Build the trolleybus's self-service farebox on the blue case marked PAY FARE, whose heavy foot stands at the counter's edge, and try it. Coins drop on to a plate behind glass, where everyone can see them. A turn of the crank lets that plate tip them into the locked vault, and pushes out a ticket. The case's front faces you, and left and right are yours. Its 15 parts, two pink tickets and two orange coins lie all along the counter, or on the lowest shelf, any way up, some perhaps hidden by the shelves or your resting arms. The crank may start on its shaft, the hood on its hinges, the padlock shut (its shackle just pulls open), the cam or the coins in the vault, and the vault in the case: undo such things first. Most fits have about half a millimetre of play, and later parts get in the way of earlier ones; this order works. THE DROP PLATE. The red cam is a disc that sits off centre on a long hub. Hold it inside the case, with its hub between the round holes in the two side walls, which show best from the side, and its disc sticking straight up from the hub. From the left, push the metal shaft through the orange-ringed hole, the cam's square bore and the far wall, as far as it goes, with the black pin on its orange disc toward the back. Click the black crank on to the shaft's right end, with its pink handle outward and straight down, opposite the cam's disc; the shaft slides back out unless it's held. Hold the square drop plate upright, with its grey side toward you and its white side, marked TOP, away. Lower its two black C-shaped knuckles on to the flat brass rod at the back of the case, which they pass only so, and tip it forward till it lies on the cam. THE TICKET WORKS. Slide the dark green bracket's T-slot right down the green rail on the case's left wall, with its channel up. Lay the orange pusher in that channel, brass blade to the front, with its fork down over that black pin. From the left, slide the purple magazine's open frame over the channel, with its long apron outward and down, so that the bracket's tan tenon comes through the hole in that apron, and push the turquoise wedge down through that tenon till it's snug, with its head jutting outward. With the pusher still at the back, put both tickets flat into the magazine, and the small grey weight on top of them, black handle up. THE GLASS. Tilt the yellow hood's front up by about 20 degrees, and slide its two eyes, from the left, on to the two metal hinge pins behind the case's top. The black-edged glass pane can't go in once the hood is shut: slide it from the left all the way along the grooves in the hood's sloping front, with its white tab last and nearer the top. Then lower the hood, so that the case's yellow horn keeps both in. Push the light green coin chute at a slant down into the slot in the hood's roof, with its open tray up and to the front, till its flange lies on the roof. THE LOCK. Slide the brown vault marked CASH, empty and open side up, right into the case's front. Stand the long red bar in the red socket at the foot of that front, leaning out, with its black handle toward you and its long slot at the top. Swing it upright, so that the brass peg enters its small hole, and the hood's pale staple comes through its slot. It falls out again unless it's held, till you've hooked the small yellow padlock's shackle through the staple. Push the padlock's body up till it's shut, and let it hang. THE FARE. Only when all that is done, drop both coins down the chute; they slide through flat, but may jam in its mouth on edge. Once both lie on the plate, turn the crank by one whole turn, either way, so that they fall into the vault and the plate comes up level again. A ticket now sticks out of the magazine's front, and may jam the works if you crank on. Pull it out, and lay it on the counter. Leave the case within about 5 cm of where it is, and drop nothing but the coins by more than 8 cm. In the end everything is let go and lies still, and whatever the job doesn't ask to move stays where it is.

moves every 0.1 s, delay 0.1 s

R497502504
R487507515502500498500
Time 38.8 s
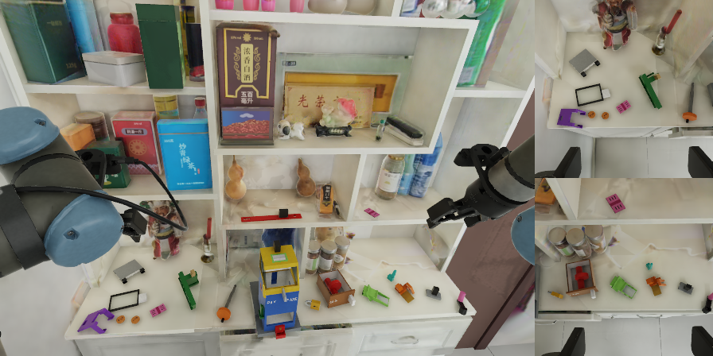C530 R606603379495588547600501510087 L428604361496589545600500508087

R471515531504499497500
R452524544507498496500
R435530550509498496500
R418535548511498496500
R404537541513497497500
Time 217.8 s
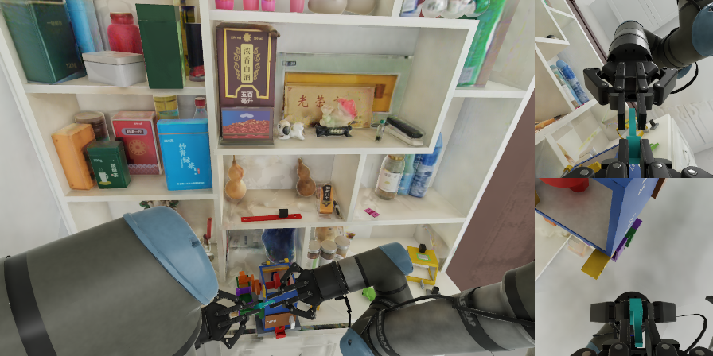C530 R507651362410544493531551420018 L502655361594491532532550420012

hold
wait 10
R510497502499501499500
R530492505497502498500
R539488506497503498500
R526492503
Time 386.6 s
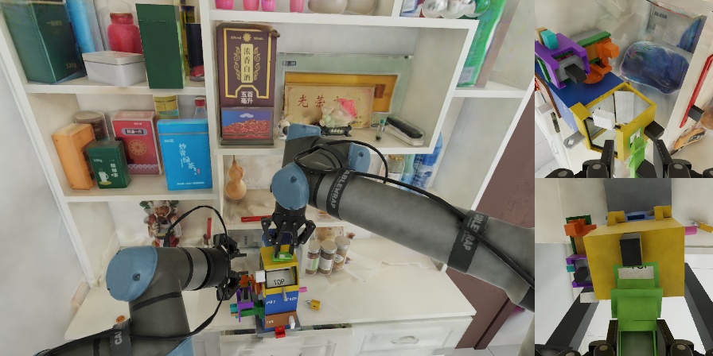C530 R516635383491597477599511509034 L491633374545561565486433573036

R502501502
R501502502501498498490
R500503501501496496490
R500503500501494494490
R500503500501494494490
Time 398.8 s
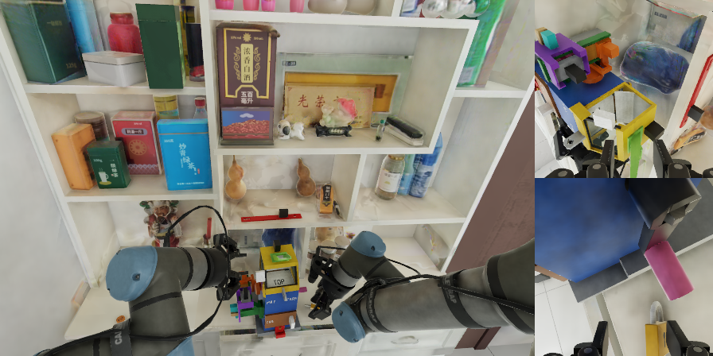C530 R542698391464593510525500597052 L491633374545561565486433573036

R500499497
R500500497
R500499497
R500500496
R500499498
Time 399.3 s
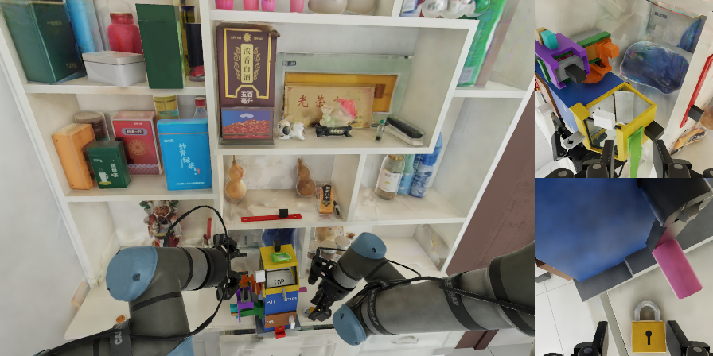C530 R542698390464593510525500597052 L491633374545561565486433573036

hold
hold
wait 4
R503501502499499498500
R506502503498500496500
R507503504498500495500
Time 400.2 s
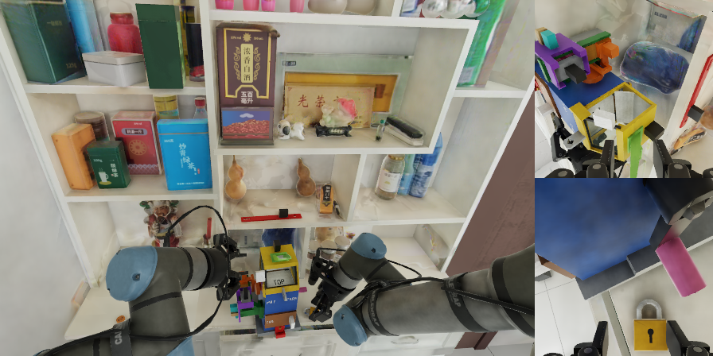C530 R543698390465593509525500597052 L491633374545561565486433573036

R506503503499501496500
R505503503499500496500
R504504503499500496500
R504505503499500496500
R503505502
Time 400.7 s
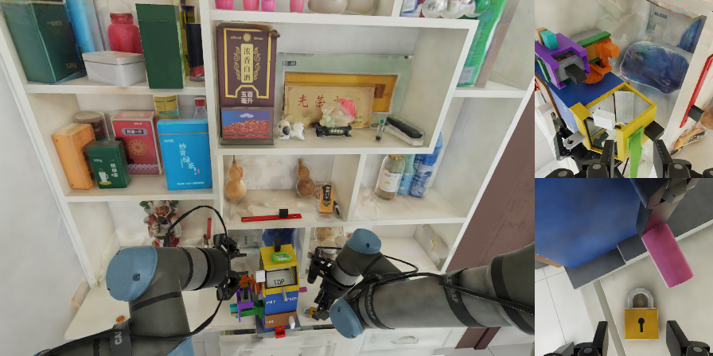C530 R545699391472596508525500597052 L491633374545561565486433573036

R503504502499500498500
R503504502499500498500
R502503502
R501503501
R499503501
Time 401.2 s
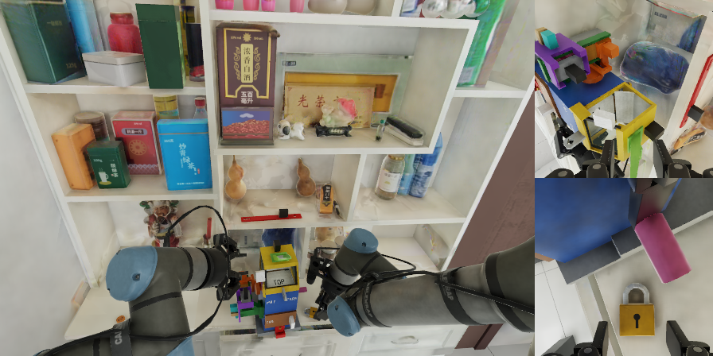C530 R547701392475596507525500597052 L491633374545561565486433573036

R499504501
R499504501
R499504501
R499504500
R499504500
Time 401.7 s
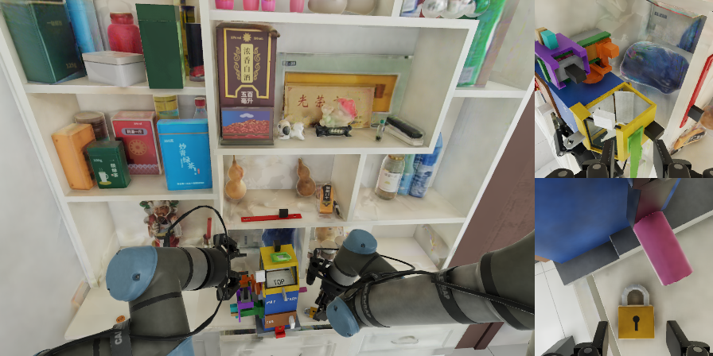C530 R546702392475596507525500597052 L491633374545561565486433573036

R499504500
R500504500
R500504500
R500504500
R499504500
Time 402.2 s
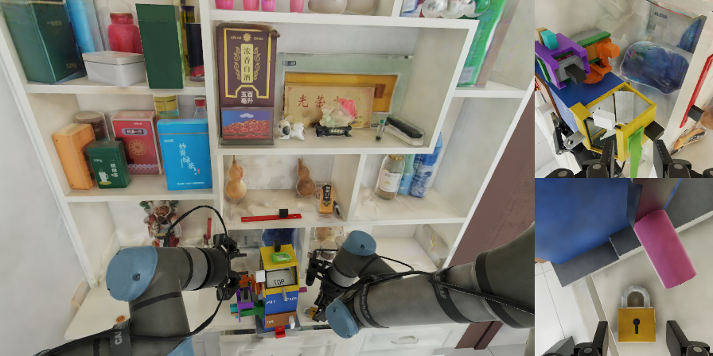C530 R546703392475596507525500597052 L491633374545561565486433573036

R499503500
R500502500
R500502500
hold
hold
hold
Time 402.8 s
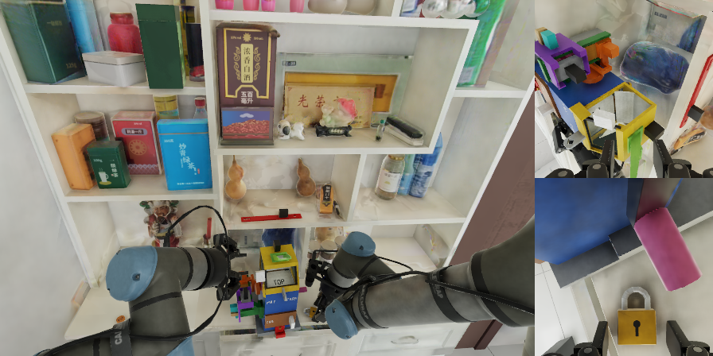C530 R546704392475597507525500597052 L491633374545561565486433573036

R500500500500500499460
R500500500500500499460
R500500500500500499460
R500499500500500500466
R500499500500500500468
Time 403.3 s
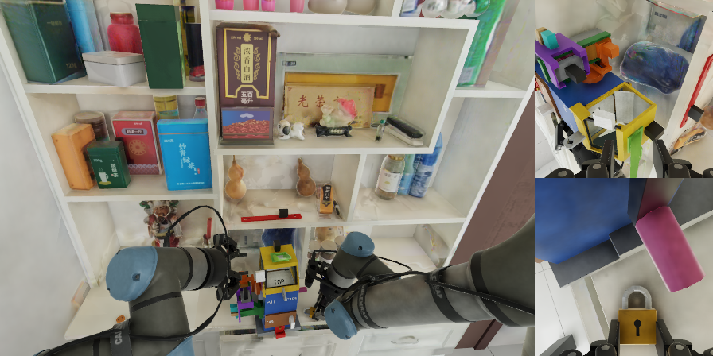C530 R546704392476597507525500597032 L491633374545561565486433573036

R500499500500500500468
R500499500500500500468
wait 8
R501495501501499502490
R505480501504496506490
R511459500508492511490
R519440497513489515490
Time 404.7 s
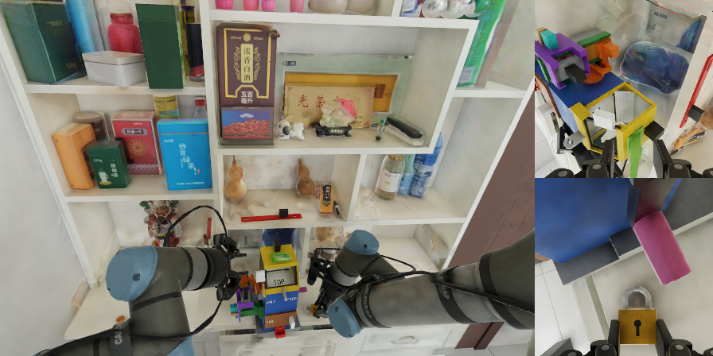C530 R547699392471595508523498597032 L491633374545561565486433573036

R525426493518486517490
R530418488524484518490
R532415481528483516490
R533418475530484514490
R531426471530485511490
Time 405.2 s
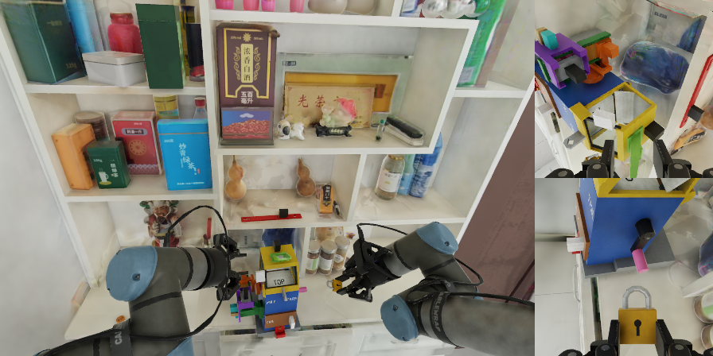C530 R559665388443578527504469595032 L491633374545561565486433573036

R527439470528487508490
R520454474523490505490
R513473482514494502490
R506489492506498501490
R502499497
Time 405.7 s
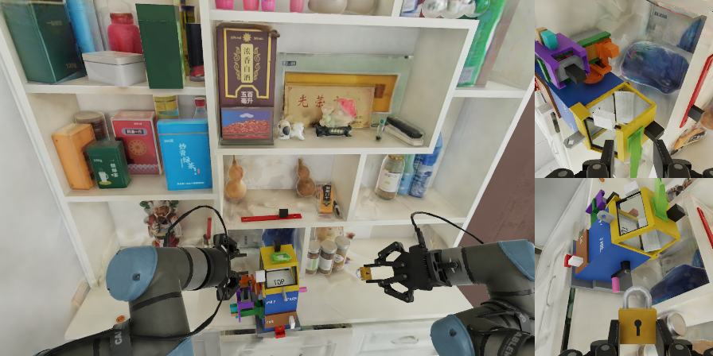C530 R569642377430559541494438578032 L491633374545561565486433573036

hold
hold
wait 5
L509497500503504502500
L533492499510516506500
L562487494518530510500
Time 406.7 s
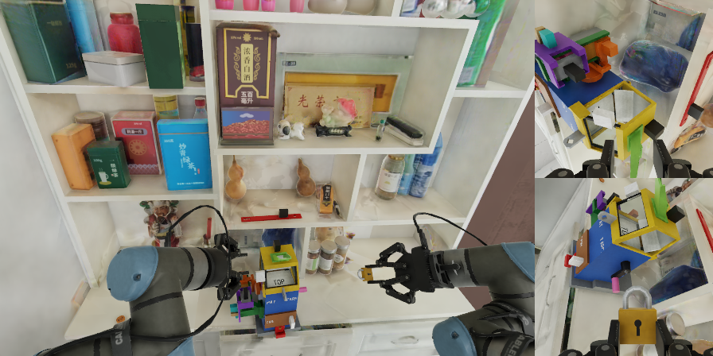C530 R569642377430558542494438578032 L494632374547560565490431572036

L581484487524539511500
L580486482524538510500
L558490484518527507500
L528495491509513503500
L507498497502503501500
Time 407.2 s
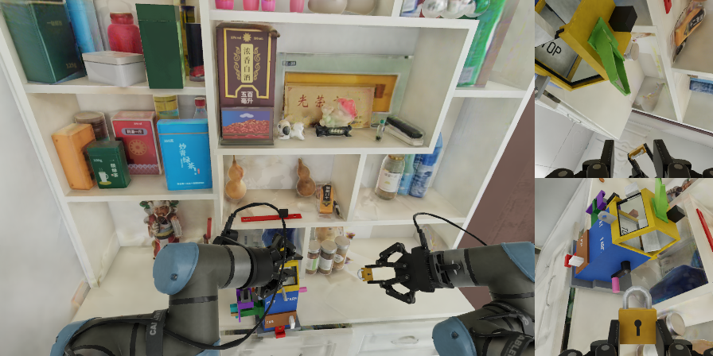C530 R569642377430558542494438578032 L523627369568551553531415542036

hold
hold
hold
L502499501502502500500
L508500504507506502500
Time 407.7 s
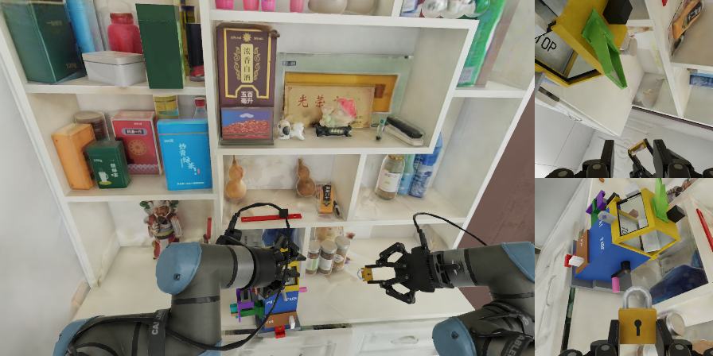C530 R569642377430558542494438578032 L524626368569550553532414541036

L517501507513512505500
L526504509519517508500
L533505509523522509500
L539509507527524509500
L542512504529525509500
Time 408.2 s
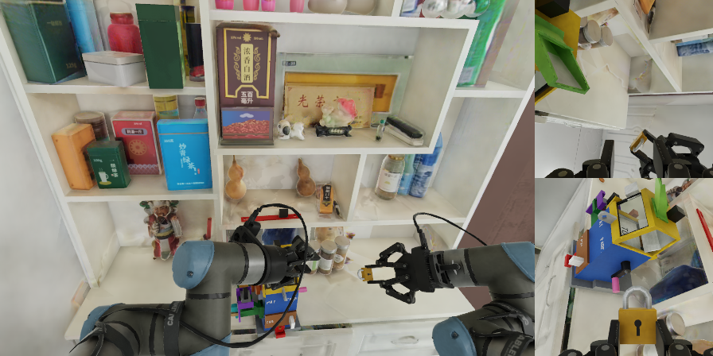C530 R569642377430558542494438578032 L534627372575545548546412509036

L543515500529524508500
L540516497527523507500
L536515495524520505500
L528513495519515504500
L518509496512509502500
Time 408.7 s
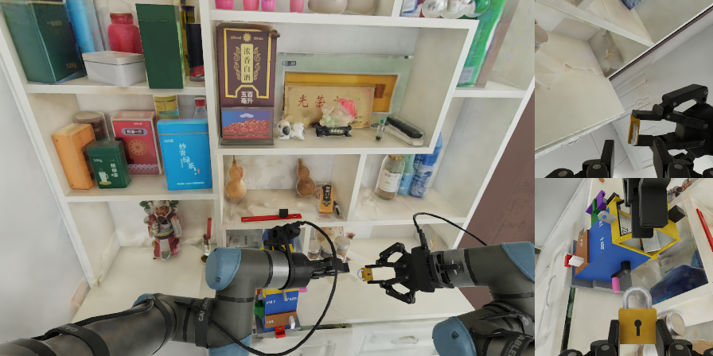C530 R569642377430558542494438578032 L552634372586536536550425456036

L508505498506504501500
L502502499
L501501500
hold
hold
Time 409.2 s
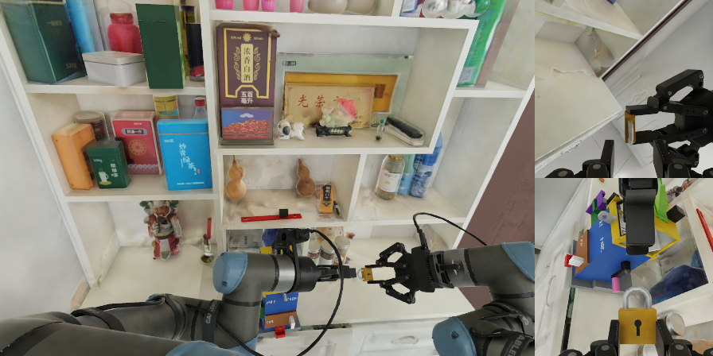C530 R569642377430558542494438578032 L555635371587535534549430447036

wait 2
L504501501499500500488
L507503502499500500488
L509504503499500500489
L507504503
L507503503
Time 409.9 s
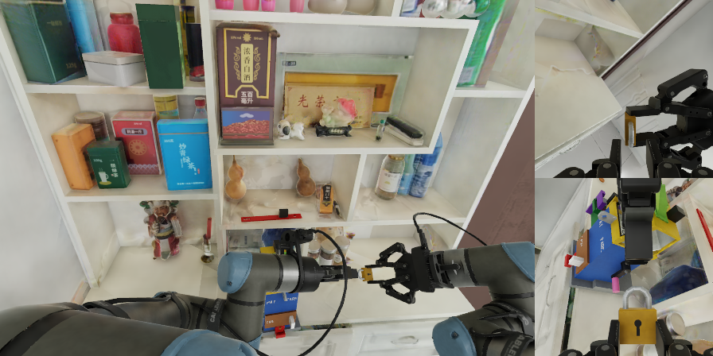C530 R569642377430558542494438578032 L558636372587535534549430448024

L506503502
L506503502
L505503502
L504502501
L503501501
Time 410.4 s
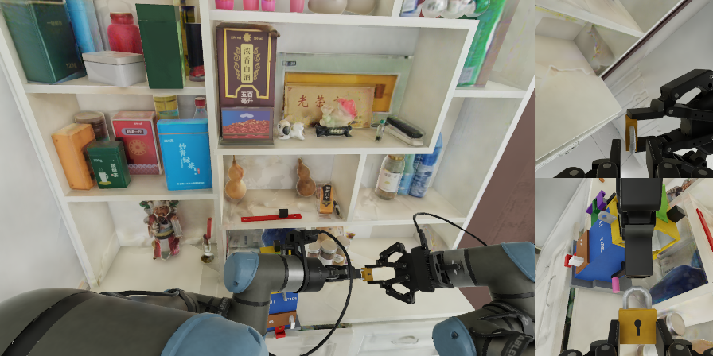C530 R569642377430558542494438578032 L560638373587535534549430448024

L503501501
L504501502
L504502501
L503501501
L503502501
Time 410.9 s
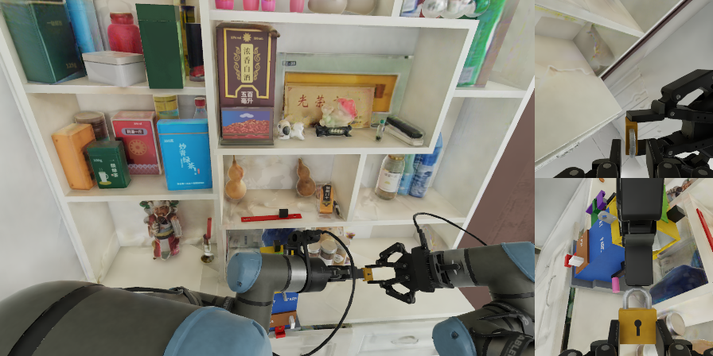C530 R569642377430558542494438578032 L562638373587535534549430448024

L502501501
L503501501
L502501501
L503501501
L502501501
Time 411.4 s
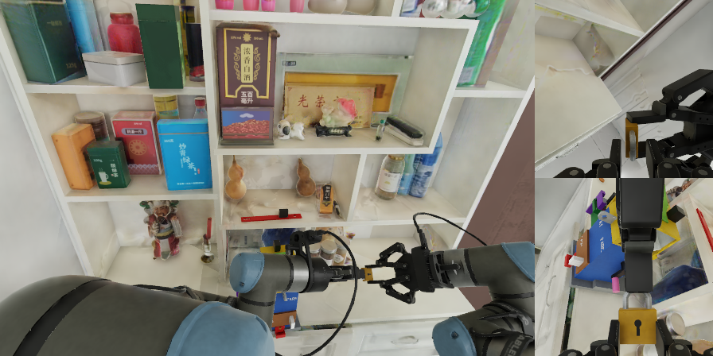C530 R569642377430558542494438578032 L563639374587535534549430448024

L503501501
L502501501
L503501501
L502501501
L502501501
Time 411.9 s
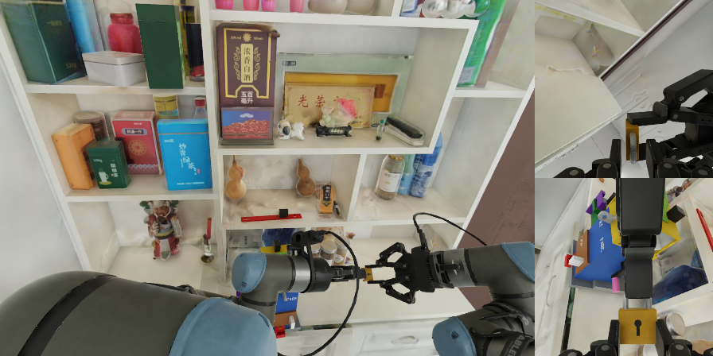C530 R569642377430558542494438578032 L564639374587535534549430448024

hold
hold
hold
L500500500500500500476
L500500500500500500476
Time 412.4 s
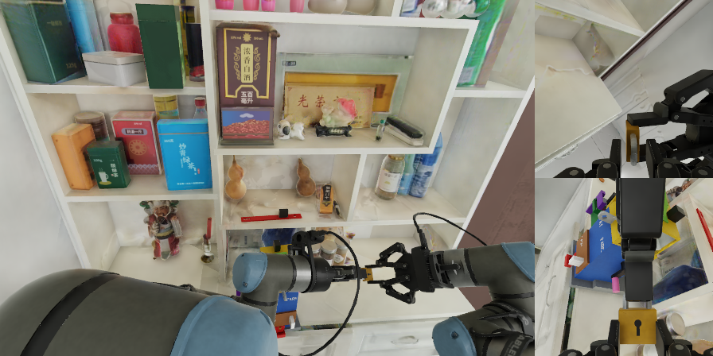C530 R569642377430558542494438578032 L564639374587535534549430448023

L500500500500500500477
L500500500500500500493
L500500500500500500495
L500500500500500500495
L500500500500500500495
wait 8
L499499499
L498499499
L497499498
